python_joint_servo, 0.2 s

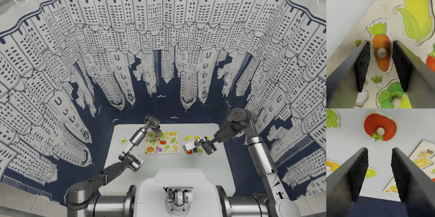R joints 12 98 -53 -98 -116 -35 104, 490 -156 79, 32 12 -94, -35 94 0, 26. L joints -131 -109 121 -58 -10 88 10, 646 117 28, 17 -17 -97, -72 -69 0, 26. Camera -114 46 1277, 65 1 -76, 1 -100 -1
right.servo_j([0.208, 1.711, -0.926, -1.714, -2.019, -0.611, 1.817])
right.gripper.move(0.026)
left.servo_j([-2.288, -1.896, 2.106, -1.009, -0.173, 1.533, 0.174])
left.gripper.move(0.026)

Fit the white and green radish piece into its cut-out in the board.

right.servo_j([0.202, 1.705, -0.930, -1.717, -2.030, -0.611, 1.821])
left.servo_j([-2.313, -1.853, 2.195, -1.039, -0.264, 1.545, 0.111])
